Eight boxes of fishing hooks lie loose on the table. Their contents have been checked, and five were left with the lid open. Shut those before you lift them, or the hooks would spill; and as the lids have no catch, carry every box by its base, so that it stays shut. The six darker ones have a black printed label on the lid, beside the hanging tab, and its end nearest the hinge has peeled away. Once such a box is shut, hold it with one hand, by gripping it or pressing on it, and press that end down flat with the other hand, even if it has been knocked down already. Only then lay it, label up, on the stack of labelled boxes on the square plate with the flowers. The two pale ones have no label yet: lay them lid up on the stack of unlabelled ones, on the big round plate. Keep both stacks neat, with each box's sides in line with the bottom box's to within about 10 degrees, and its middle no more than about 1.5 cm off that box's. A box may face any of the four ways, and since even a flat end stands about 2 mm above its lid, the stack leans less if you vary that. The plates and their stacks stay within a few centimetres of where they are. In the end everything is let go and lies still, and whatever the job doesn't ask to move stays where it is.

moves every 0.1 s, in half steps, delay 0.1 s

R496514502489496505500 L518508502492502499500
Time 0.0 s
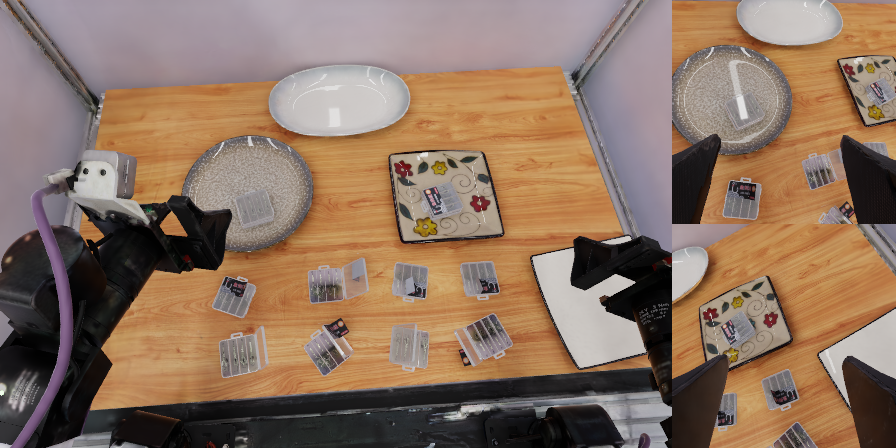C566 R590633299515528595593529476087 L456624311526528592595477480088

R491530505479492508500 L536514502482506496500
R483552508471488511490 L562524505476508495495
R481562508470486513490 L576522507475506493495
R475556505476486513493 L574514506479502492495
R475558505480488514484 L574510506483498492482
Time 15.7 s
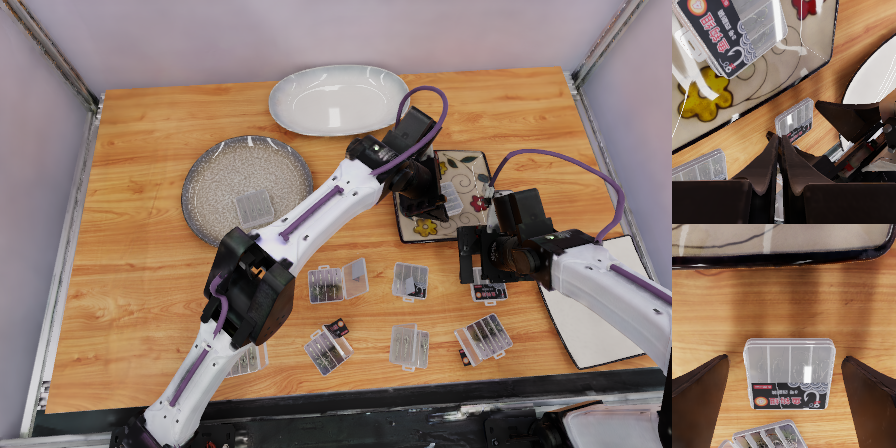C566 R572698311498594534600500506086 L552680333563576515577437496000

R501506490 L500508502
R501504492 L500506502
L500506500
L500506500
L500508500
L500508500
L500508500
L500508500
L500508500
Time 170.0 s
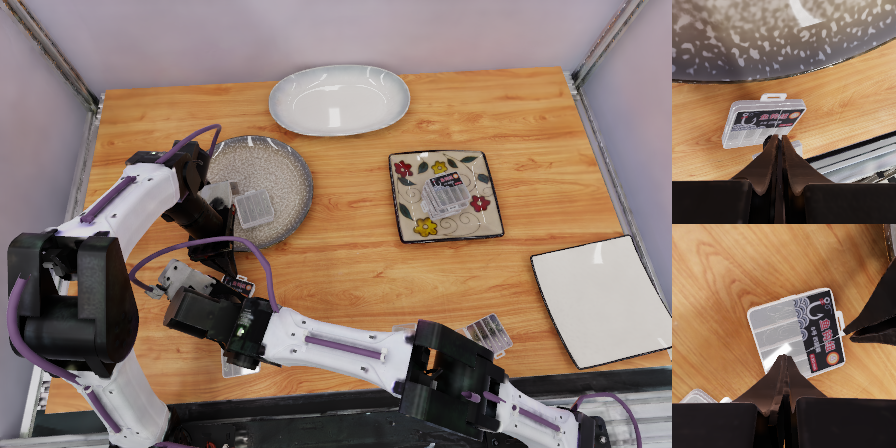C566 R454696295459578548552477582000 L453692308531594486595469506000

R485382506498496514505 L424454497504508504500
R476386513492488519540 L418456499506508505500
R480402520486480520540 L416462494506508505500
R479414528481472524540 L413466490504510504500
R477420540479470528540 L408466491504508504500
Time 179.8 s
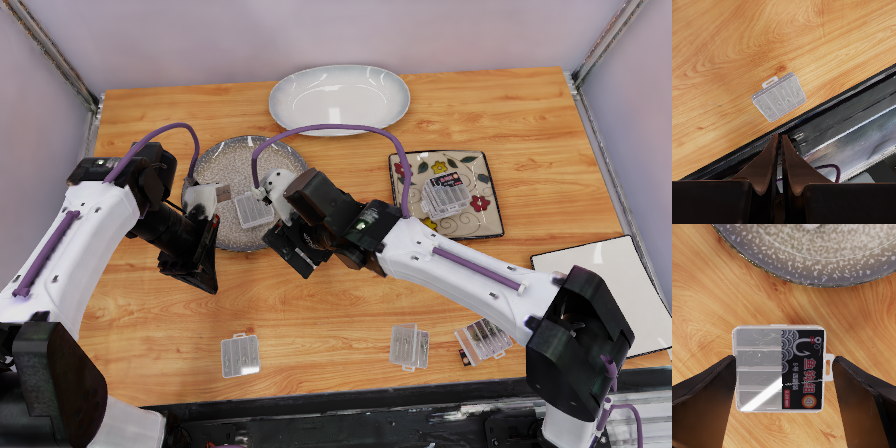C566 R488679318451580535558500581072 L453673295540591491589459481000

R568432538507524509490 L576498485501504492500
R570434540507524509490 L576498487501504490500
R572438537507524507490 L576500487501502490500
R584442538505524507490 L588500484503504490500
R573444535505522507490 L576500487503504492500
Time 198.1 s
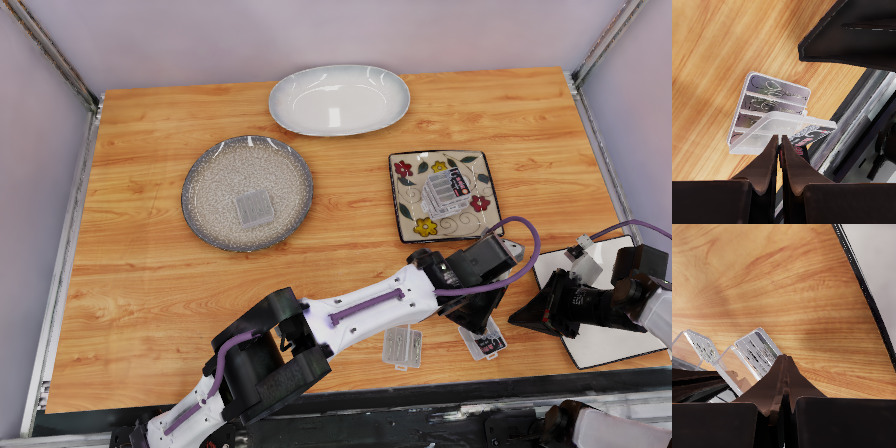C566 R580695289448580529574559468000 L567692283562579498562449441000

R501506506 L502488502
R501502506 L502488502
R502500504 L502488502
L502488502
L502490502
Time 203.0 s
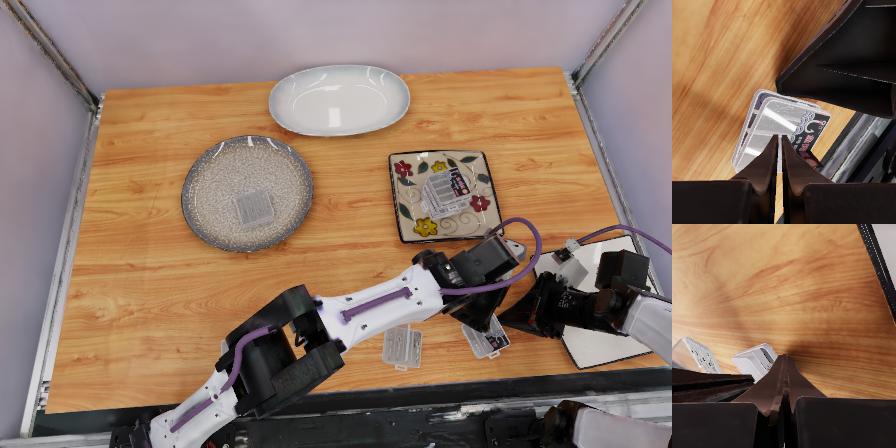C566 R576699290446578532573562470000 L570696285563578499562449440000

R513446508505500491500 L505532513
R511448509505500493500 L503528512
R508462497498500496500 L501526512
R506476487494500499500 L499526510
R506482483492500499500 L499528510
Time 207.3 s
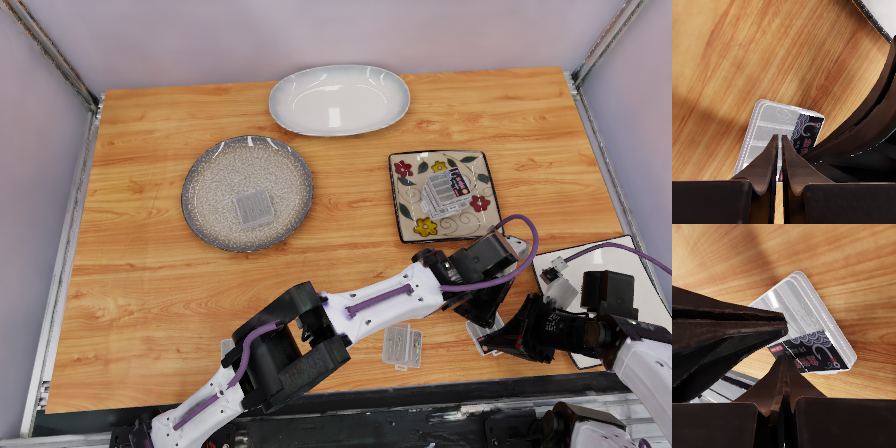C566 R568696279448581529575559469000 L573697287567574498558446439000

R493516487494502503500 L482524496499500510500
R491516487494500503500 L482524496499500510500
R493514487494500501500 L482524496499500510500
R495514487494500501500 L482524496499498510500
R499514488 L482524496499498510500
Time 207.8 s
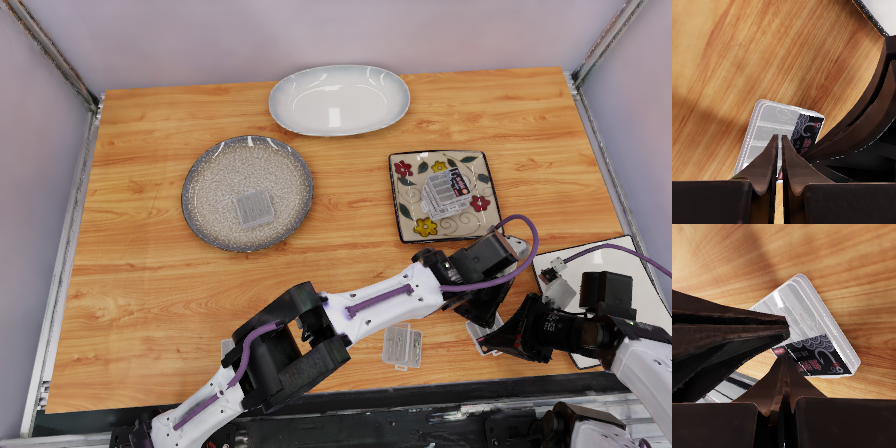C566 R568696279447579529573561468000 L573697287567574498558446439000

R501514488494500497500 L482524496499498510500
R503512488494500495500 L482524496499498510500
R503512488494500495500 L482524496499498510500
R503512488495500493500 L482524496499498510500
R503512488495500493500 L488500499501498506500
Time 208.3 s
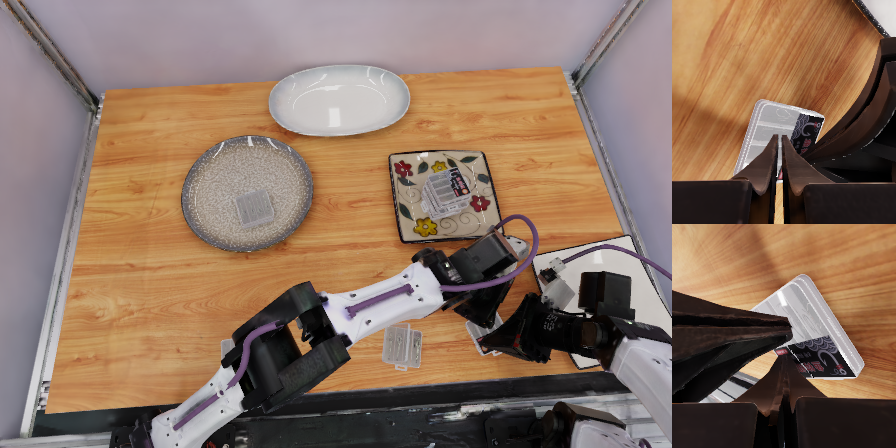C566 R567696279446579529572561468000 L573697287567574498558446439000

R506512487495500493500 L492476501502498502500
R505510491497500494500 L492446501
R507508493499500494500 L492418501504498502500
R507506493501500494500 L492410501
R508486497503500492500 L484386500502496500500
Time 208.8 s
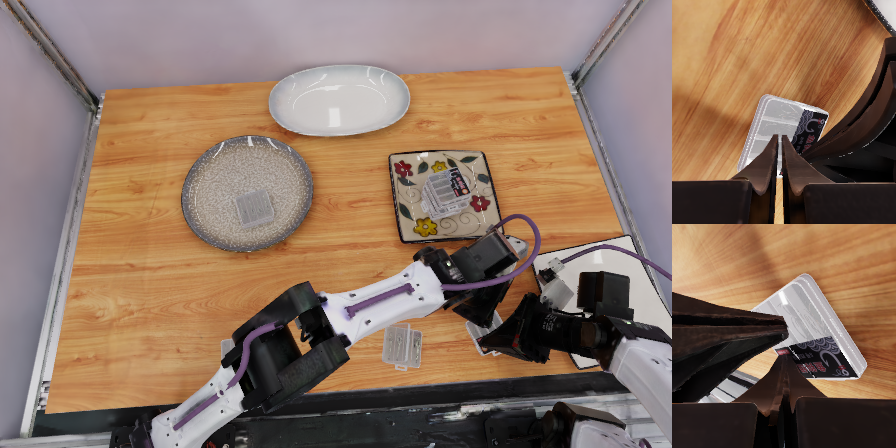C566 R567696279446579529572562468000 L571697287564577498561449440000

R510466501505500493500 L476362499500494498500
R515444492505500493500 L452358496500488500500
R511446495 L462358500503488494500
R513432491 L450358498503486492500
R514428482 L436372493500482496500
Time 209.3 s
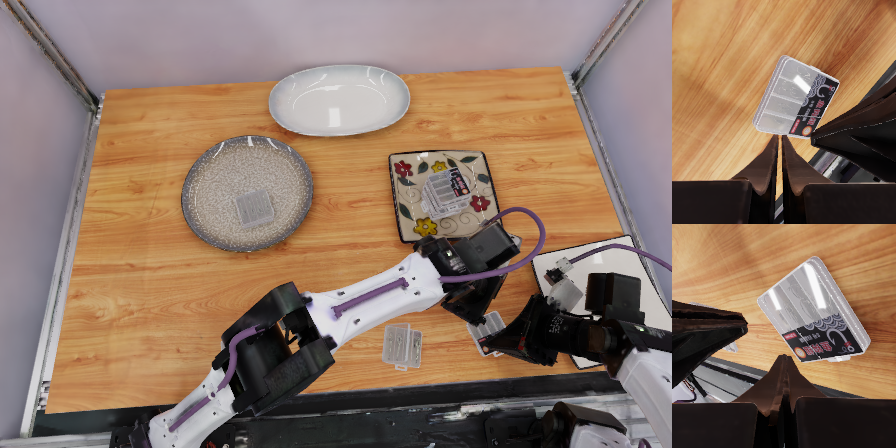C566 R568692278449580531574559468000 L564690287556583499567454442000

R512438483 L445404488498484498500
R510442487504492496500 L435416488498482502500
R506452487505486494500 L431420490498480500500
R509450491507484491500 L413422486498478504500
R510456497509486491500 L433418490500480498500
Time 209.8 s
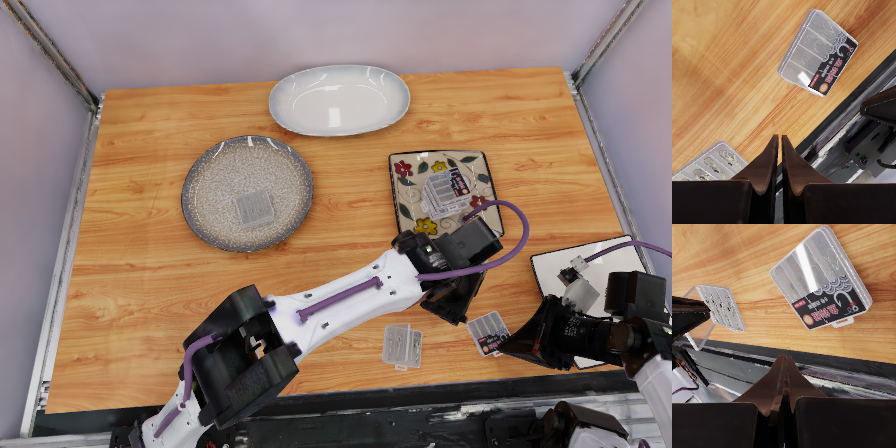C566 R570684275450582529576557469000 L552685286549587501575459448000

R507468505514484485500 L434416492502480496500
R503480510514480482500 L431424490502478498500
R500486516517476476500 L413436484500476502500
R502484520516480482500 L435436488500480498500
R505484529520482480500 L435438490502478498500
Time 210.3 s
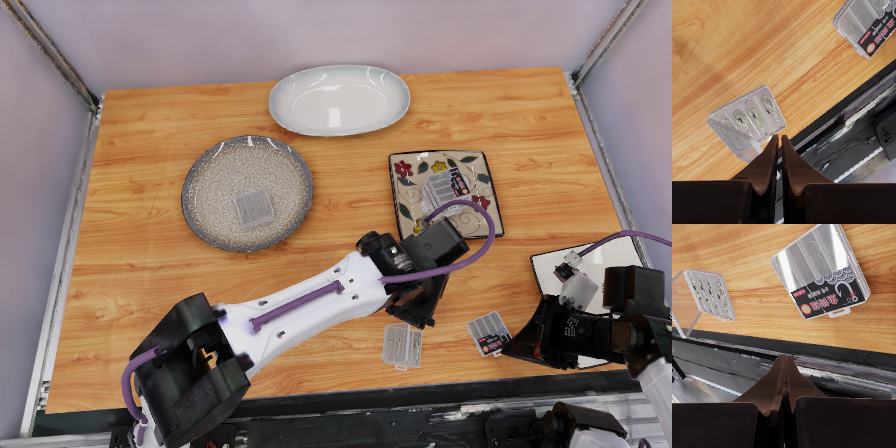C566 R570683274455586525584550481000 L534682284540591504583466456000

R506486535523482478500 L433442490502478498500
R506488539525476475500 L415452484502476504500
R504484537522482480500 L433448488502480500500
R505484541523482478514 L433450490504478500500
R505488543523480478505 L429454488504478500500
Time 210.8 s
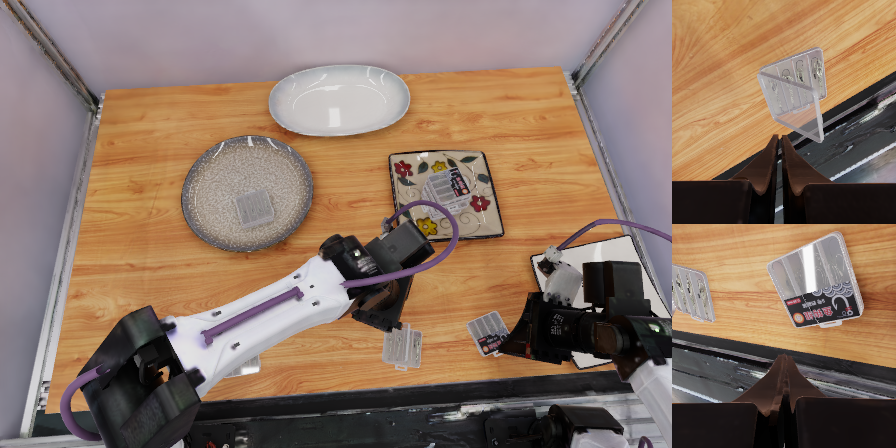C566 R570684275461589525591542492000 L523681283534594507588471463000

R501490542523476474500 L412464482504474504500
R502488538520480480500 L431460488504478500500
R503488541520482480540 L433462490504478500500
R503490543520480480540 L431466490506476501500
R501492542521476476540 L413476484504474504500
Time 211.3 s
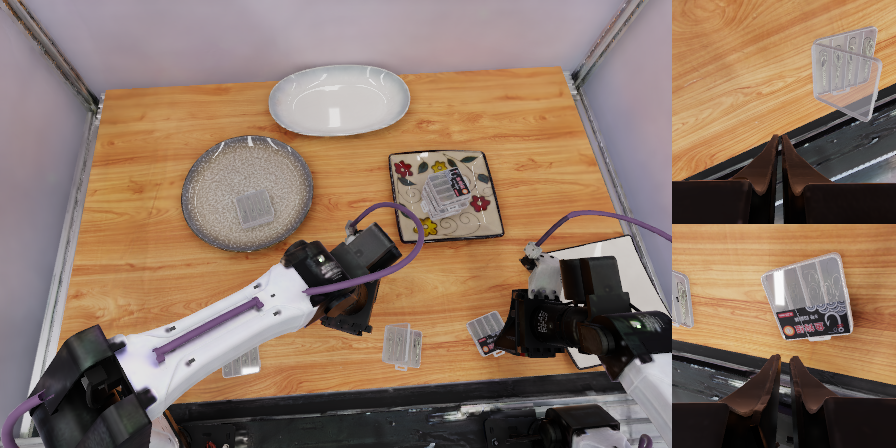C566 R570686277469592525595530506024 L509681281527596510593477471000

R497488540518478482540 L429472486504478502500
R499488540520478480540 L433472488506478501500
R499488542520478480530 L429478488508476503500
R497490540521476478510 L423484485507476505500
R495492540519474478500 L415484486507474505514
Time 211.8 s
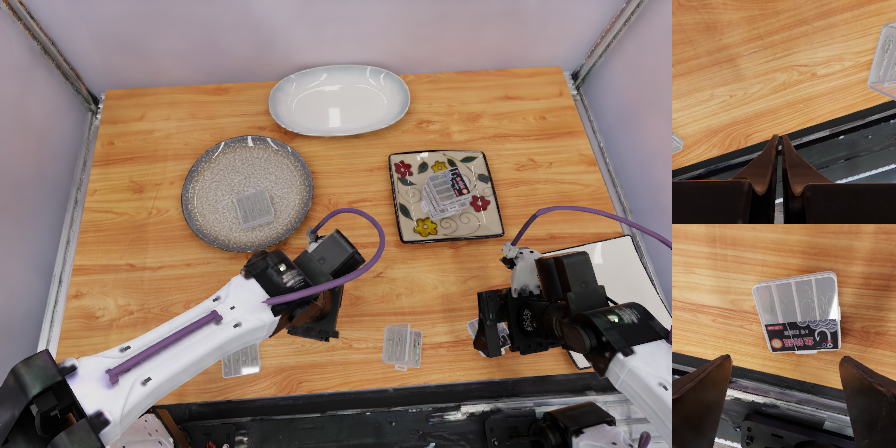C566 R570689279477594525596518520084 L494683279518598512597484481000

R497494540519474478500 L415486488509474505505
R500490538516480482500 L433486488508478503500
R498490536516482486500 L433490488507478505504
R498492534516484488500 L437492491510478503510
R496490532515486492500 L429500488509478505522
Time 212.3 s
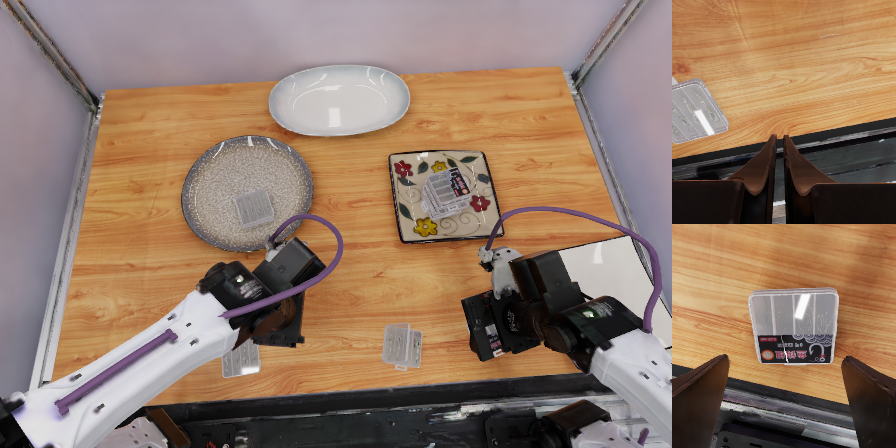C566 R570692281485596525594506533086 L480684277510598515599491491007

R497492530513490493500 L429500488509478505514
R497490526510494497500 L439498491510480503540
R497490522510496499500 L445500492510482503540
R496488520508496499500 L451502492510484503540
R496488518508496501500 L455502493510486503532
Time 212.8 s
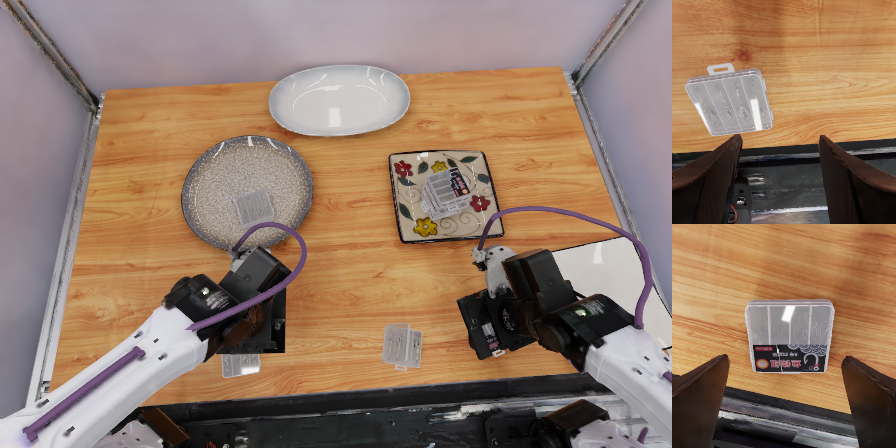C566 R570693282487596527593502537086 L468687275503598517600497502060

R496488516508496501500 L462502496512488503522
R496488516508496501500 L466502498512488503512
R496488516506498501500 L472502501514488502500
R496488514506498501500 L477502505514488502500
R497488512 L487498509514490500500
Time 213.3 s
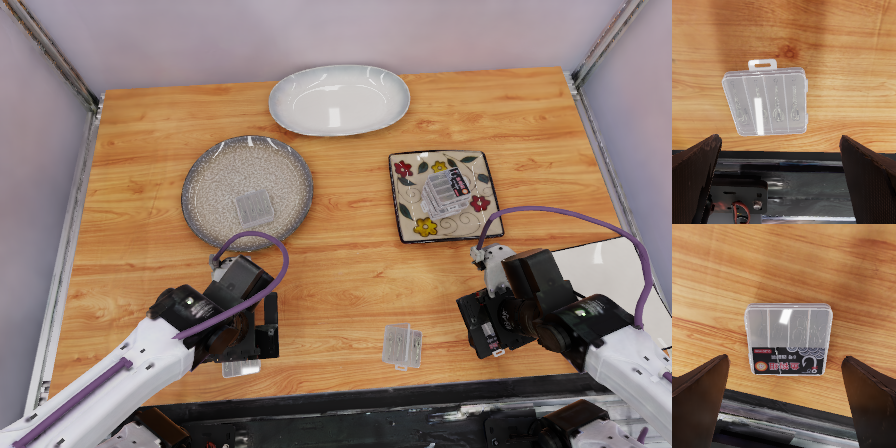C566 R570692283487595528592501538086 L460691273497598517600502508086

R497490510 L491496509514490498500
R497492508 L493498511514490498500
R498494504 L495498509514490498500
L495498509514490498500
L499500512515490496500
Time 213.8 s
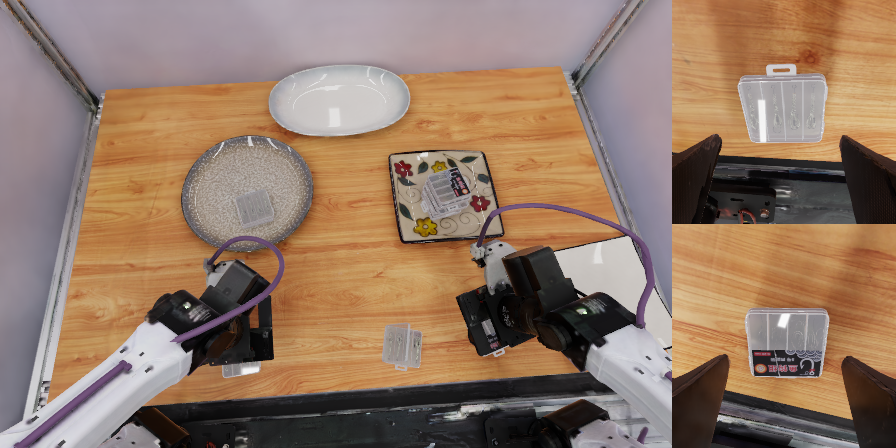C566 R570691284487595529592501539086 L458693273493598518599505509086

L499500510515490496500
L501498510515488494500
L503494512513488493500
L505490513513490493500
L507488513513490493500
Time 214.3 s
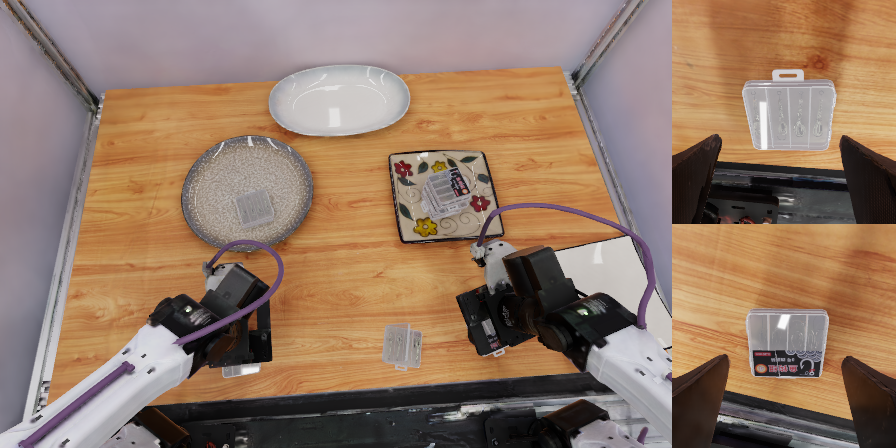C566 R570691285487595530592501539086 L457695272492598519599506510086

L507488511513490493500
L505488511513490493500
L505488509511492495500
L504492504506496497500
L502498502
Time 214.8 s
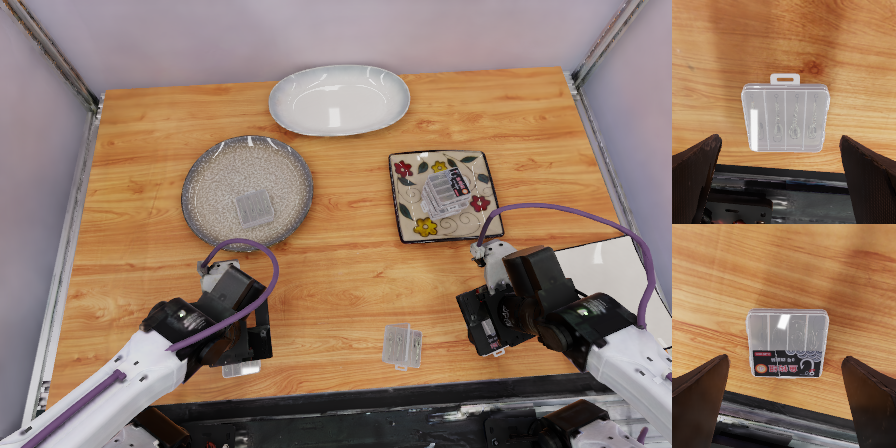C566 R570691285487595530592501539086 L457694274493597524599503514086

hold
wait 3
R502510498 L500508500
R502518498 L502516500
R504524498 L502522500
R504532498500502500500 L502526500
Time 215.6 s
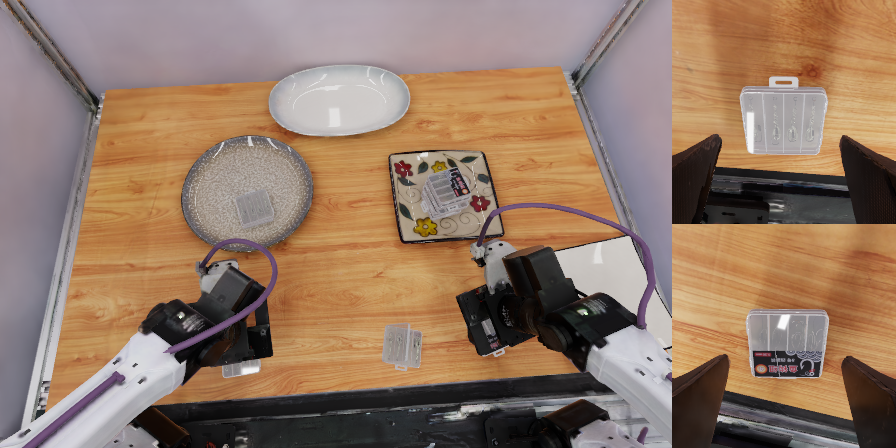C566 R569691285487594530592501539086 L457694274494597525599503515086

R505532494 L502520502
R505536493 L502518502
R505536494 L502518502
R505534493 L500516500
R505534491494502497500 L500518500
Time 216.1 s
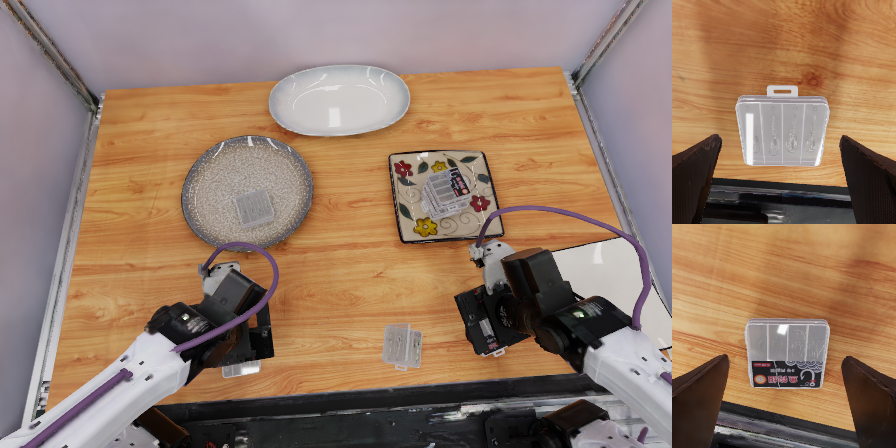C566 R569693286486594532592501539086 L457697274494597525599502515086

R505534493 L500518500
R505534493 L502516500
R505534489 L500514500
R505528489 L500508500
R505524491 L500506500
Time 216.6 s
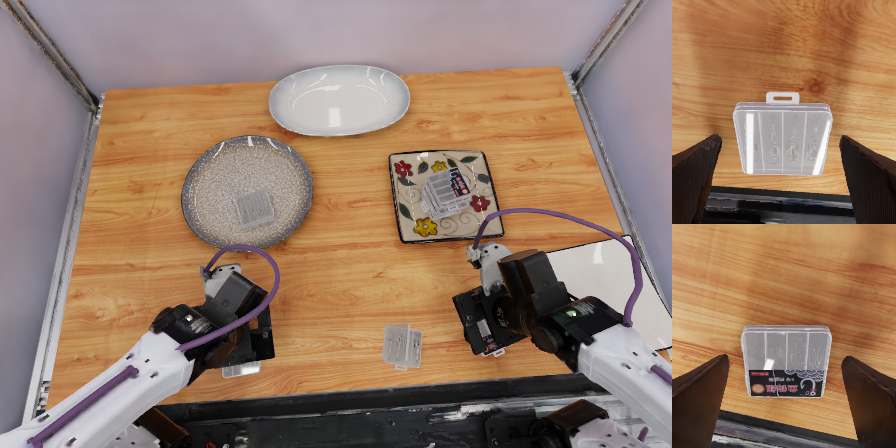C566 R569696286486594531592500539086 L458700274494597525599502515086

R505522489 L500506498
R505522489 L498506498
R508522487494502499500 L498506498
R505518489 L498504498
R503510492
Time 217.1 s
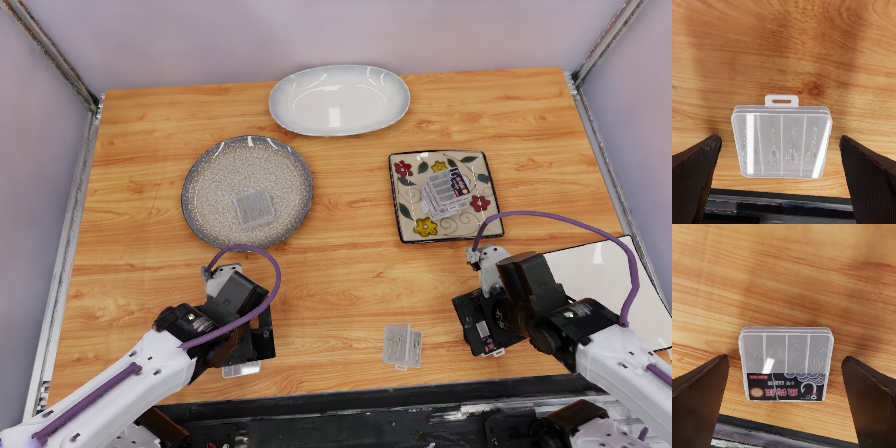C566 R570698285487594530592500539086 L458700274493597524599503515086

hold
hold
hold
hold
hold
R500500498500500500464 L500500500500500500465
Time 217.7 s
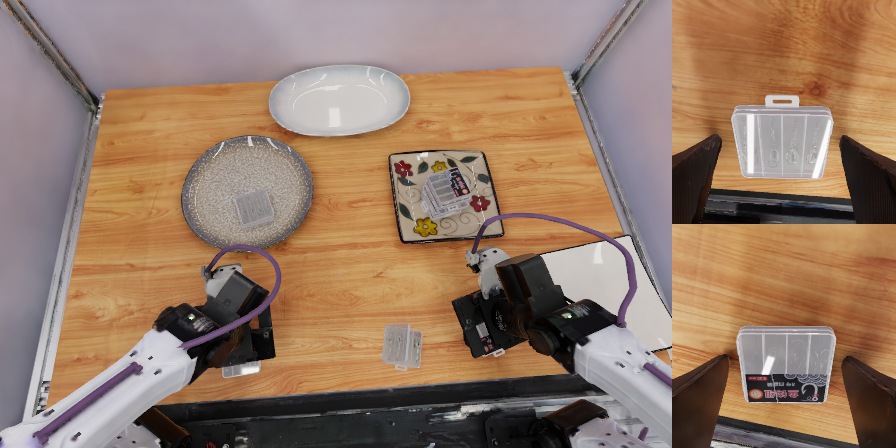C566 R570699284487595530592500538086 L458700274493597524599503515086

R500502500500500500464 L500500500500500500465
R500502500500500500473 L500502500500500500473
R500502500500500500486 L500502498500500500486
R500500500500500500486 L502500500502500498486
R500498502502500500486 L502498502502500498486
R497484506504500502490 L503484506504500496490
R495468511508500503490 L507468511509500495490
R494436515508500503490 L506438517509500495490
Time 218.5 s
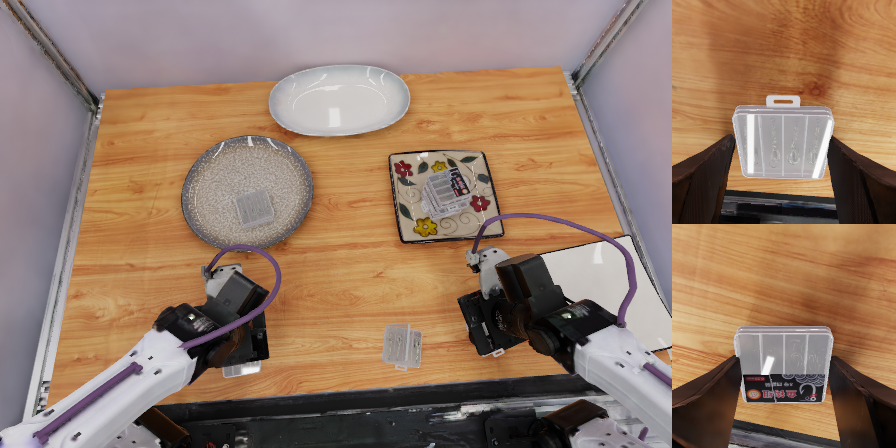C566 R570699285487594530592500538065 L458700274493597524599503515066

R494408517506500503490 L507410523507500495490
R489394539 L506404549504498496490
R488400551502502500490 L502414569502496498490
R490418549 L494436572
R492438553490502497490 L494458574494496501490
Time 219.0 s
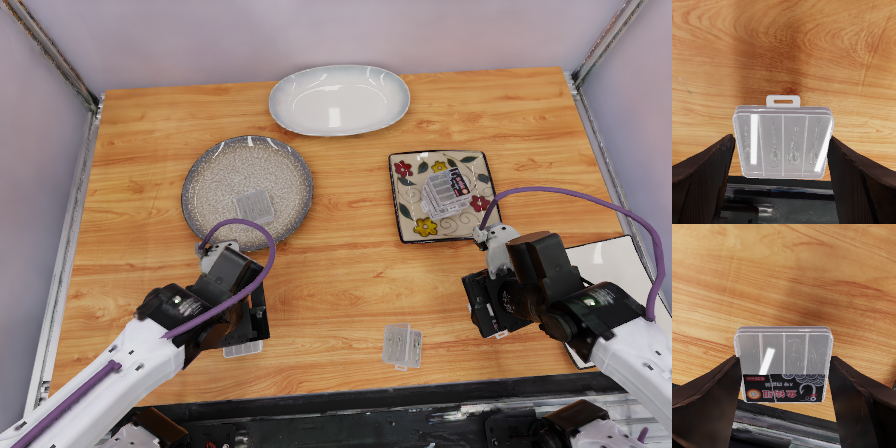C566 R567684292485592536593500538065 L459688283495595530599500517066

R491446561490502497490 L497464578494498499490
R488446573492502497490 L502464587
R490458555 L504468567
R489460559 L506470567498500496490
R489462563496500498490 L506472571
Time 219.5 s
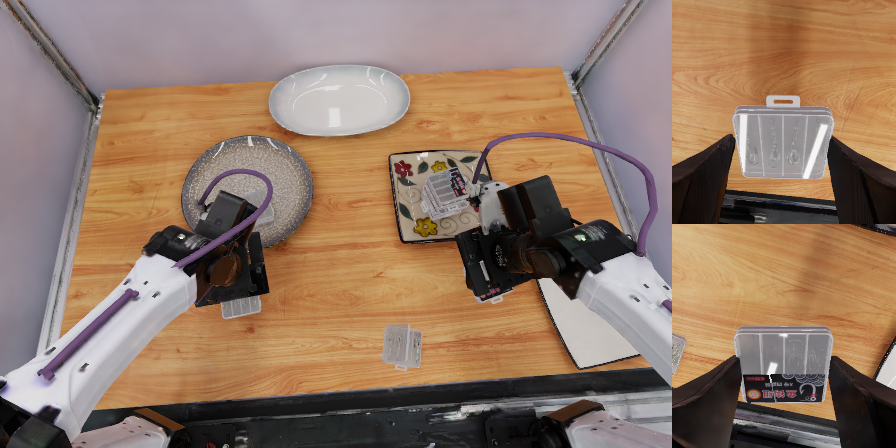C566 R564676304488594532594500535065 L458685298492596527598503520066

R487458581 L506470589498496496490
R489468563 L504474569
R491472561 L504476567
R493470562496498498490 L504476567498498496490
R490468569 L504476573
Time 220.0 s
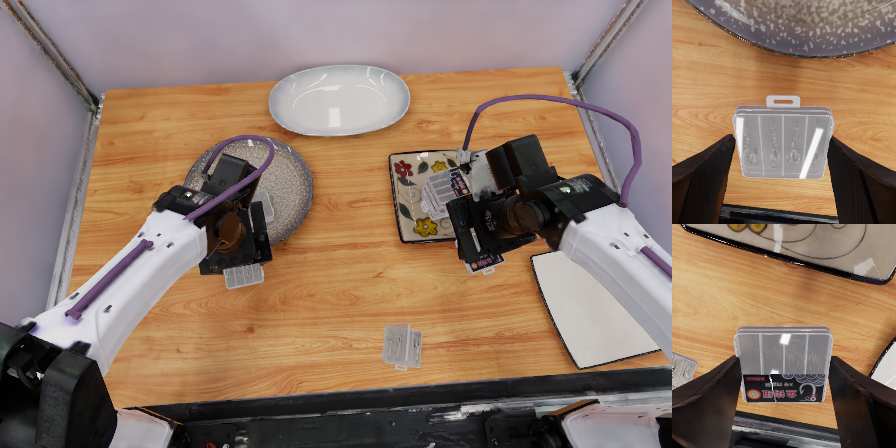C566 R561672316489595530594500534065 L458683311491596526597503522066

R489470581498498500490 L502480585498496496490
R489476575496498498490 L501482581496496496490
R494478554 L503482561496498496490
R494480556 L501484559
R496484550494498497490 L500484552496498496490
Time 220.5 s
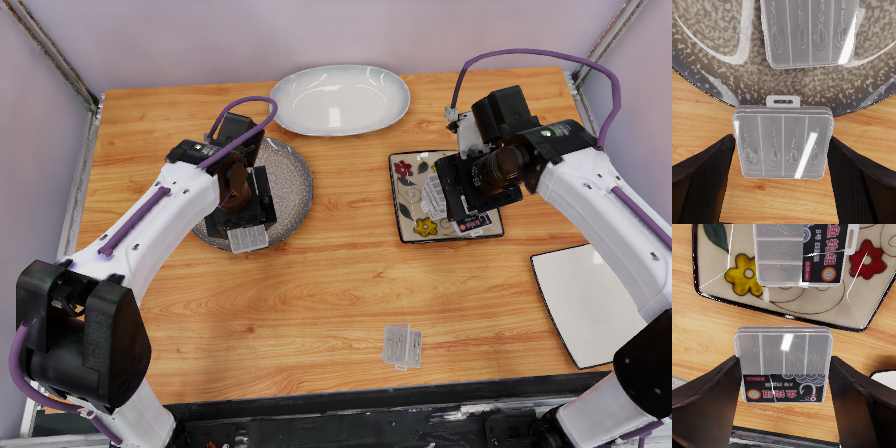C566 R557669331489595530595501532065 L459683327490596525597504524066

R493480562 L501484563498496496490
R492486566 L500488566498496496490
R496494552 L500492556496496496490
R499494544494498497490 L498494550496496496490
R501494540 L497496542496496496490
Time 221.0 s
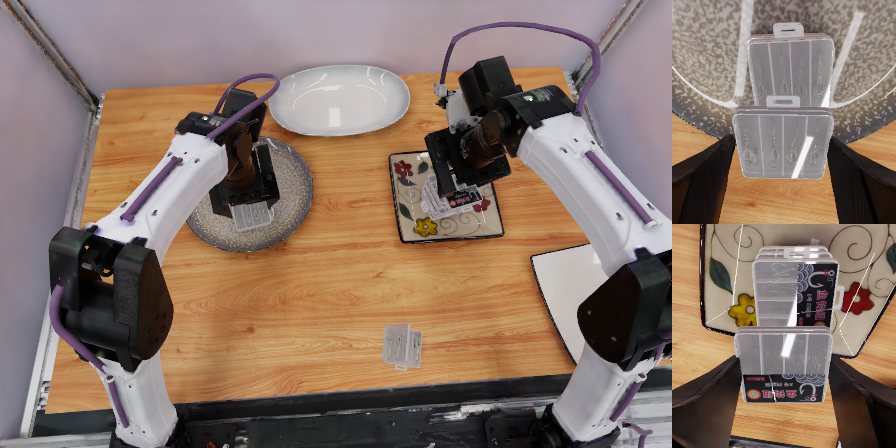C566 R554669343490595529595501532065 L459684339489596524596504526066

R502496538 L498498536496496496490
R505502529496500498490 L499500526
R503506523 L499500522
R507504513 L499496512
R507500507 L499488508
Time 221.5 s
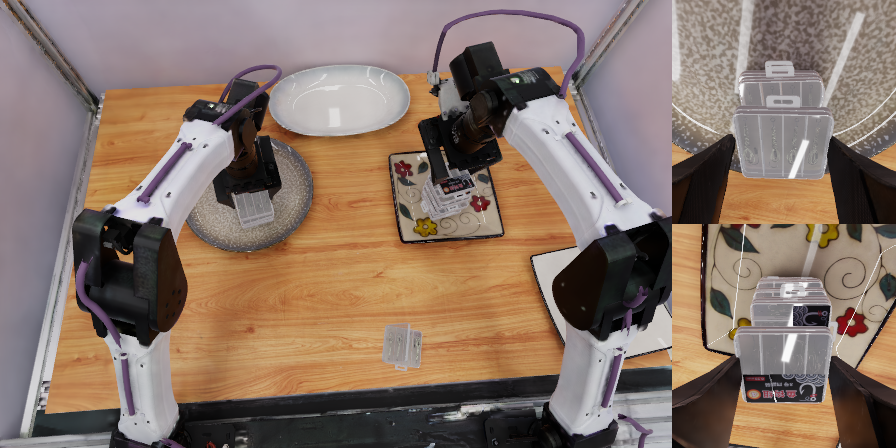C566 R553671349490596527595501531065 L459687345489597523596505527066

R507492505 L499484508
R507490507 L499482508
R507490507 L499482508
R509490507 L499482508
R507492505 L499484506
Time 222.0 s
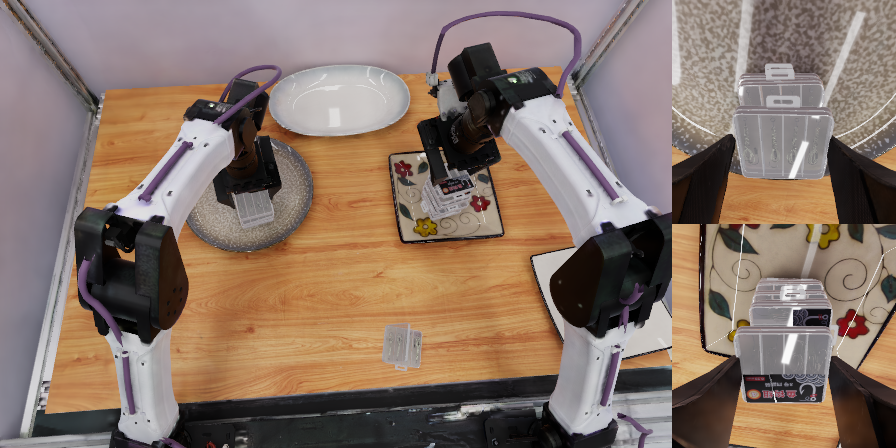C566 R553671350490596527595501531065 L459687345489597522596504528066

R508496501 L500490502
L502500496
R500502498 L502504496
R500508500 L502512498
R498516502 L502520500
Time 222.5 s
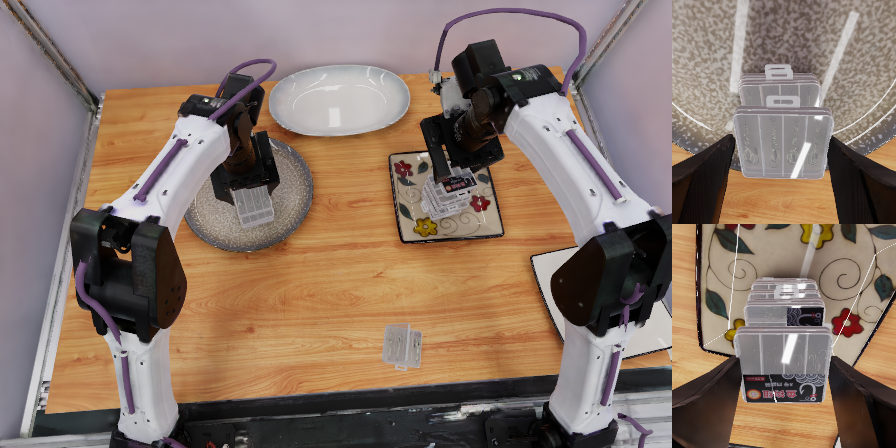C566 R554670350491596527595501531065 L459686346491597523596502528066

R498516502 L500520500
R498522502 L500526500
R498526500 L500532500
R498528498 L500532500
R498526500 L500534500
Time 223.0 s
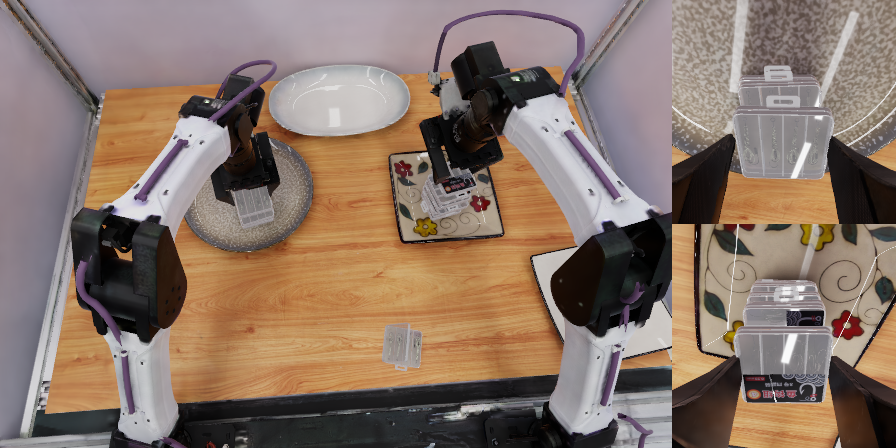C566 R554672350491596526595500532065 L459687346491597523596502528066

R498524502 L502532500
R498522502 L500532500
R498520502 L502530500
R498514502 L500526500
R498510502 L502522500
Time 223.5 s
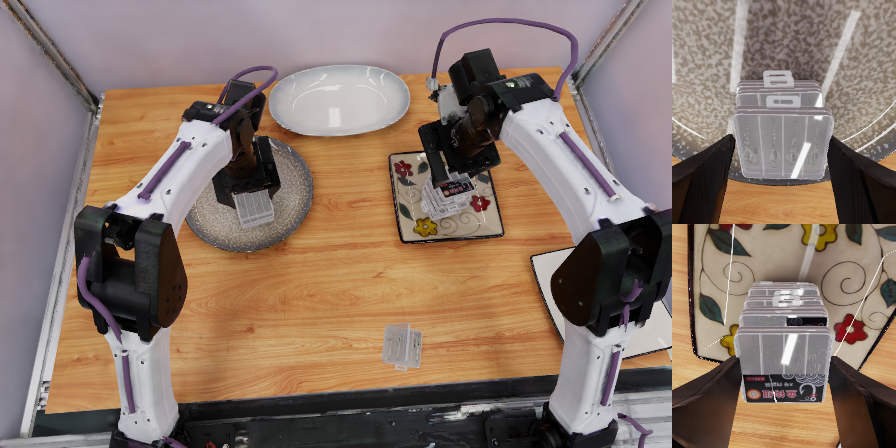C566 R554675350491596526595500532065 L459689346491597522596503528066

R498510500 L500520500
R498510498 L500518500
R498510498 L500518498
R498506498 L500516498
L502510500
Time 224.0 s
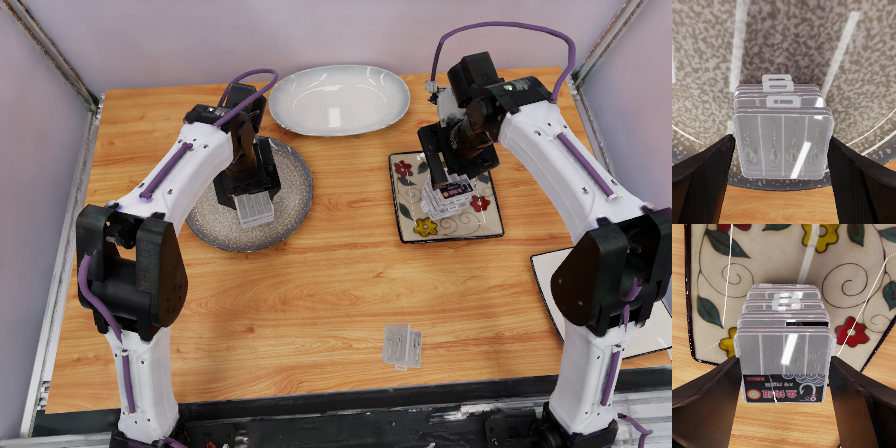C566 R554676350491596526595500532065 L459691346491597522596503528066

R498494502 L502504502
R498492502
R498492500
R498492500
R498492498
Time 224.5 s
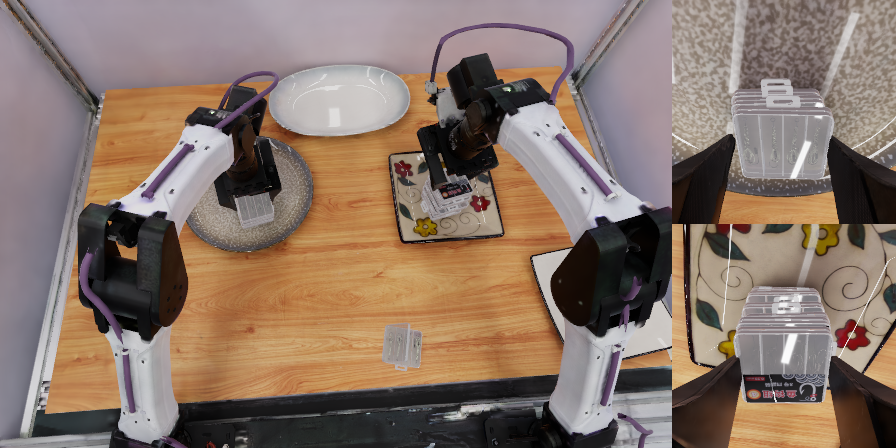C566 R554677350491596526595500532065 L459692346491597523596502528066

R498492498
R500492498
R498494498
R500494500
R500494500
R500494498
R500494500
R500494500
R500494500
R500496498
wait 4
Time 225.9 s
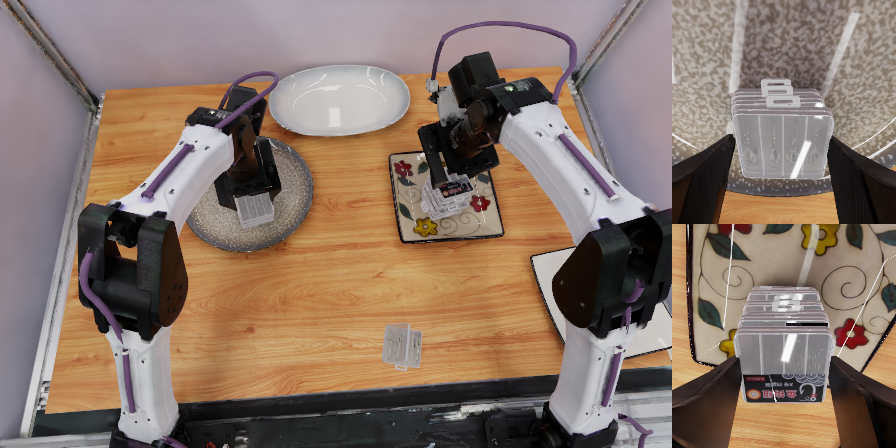C566 R554676350491596527595500532065 L459692346491597523596502528066

R500504498
hold
R500506498 L500502498
R500510500 L500504500
R500512498 L500508500
R500514500 L500508502
R498512502498500500523 L500508502502500500522
R497506506502500500523 L500506504502500500522
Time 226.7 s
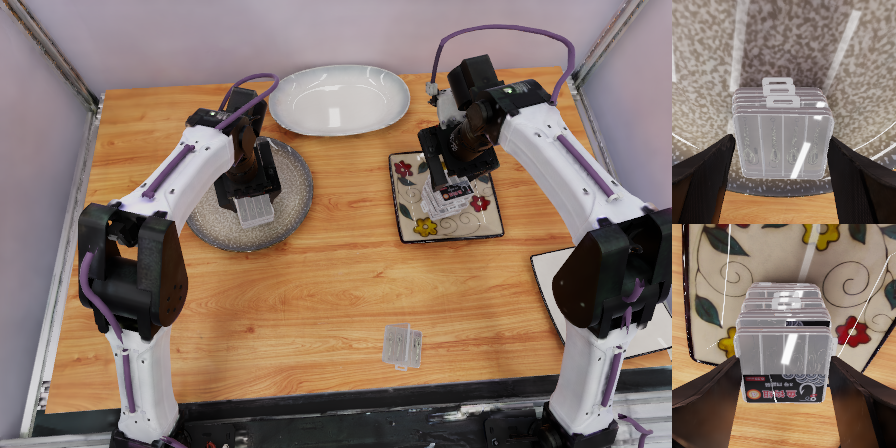C566 R554677349491596525595500532066 L459693345491597522596503528066

R497504508502500500520 L500504504502500500520
R497504508 L501498510
R497504508 L501498512
R497504508 L501498510
R497504508 L501498510
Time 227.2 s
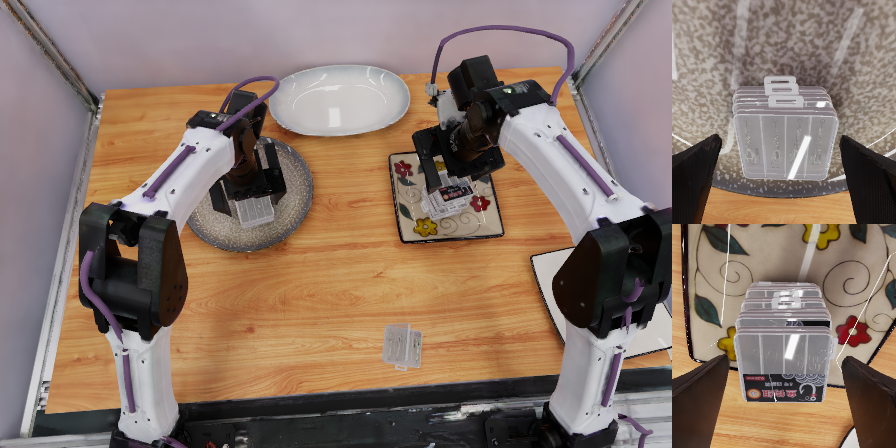C566 R554677349491596525595500532087 L458694344491597521596503528086

R497486510506500503500 L503480512508500499500
R497468510510500503500 L502462514510500497500
R497442508510500503500 L503436512510500497500
R498416504510500503500 L505410511510500497500
R495412475507500509500 L523398489509502493500
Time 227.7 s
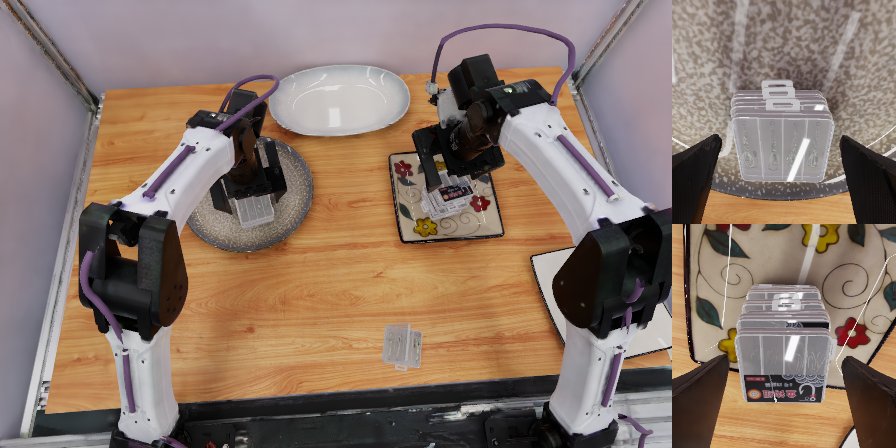C566 R554675350491596527595500532087 L459693346491597523596502528086

R495426441502500514500 L538396464505504491500
R498454429496500514500 L538418452501504490500
R495480417492502517493 L555434438499504488494
R489502418492502519493 L563454427496504485494
R487522406490502521495 L570468413492504485495
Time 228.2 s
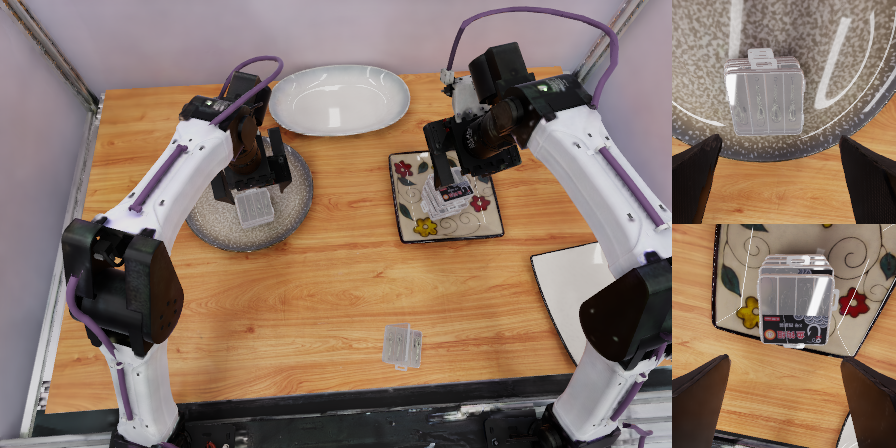C566 R554664342485594530595505532083 L464681343494596527597499525084

R485514436494502517500 L556472432494502485500
R480506445500502520483 L558470434496500485483
R476508445502502520483 L558470432498500484483
R477524421497502522488 L567472421496500483487
R479516439498502518500 L559470440500502484500
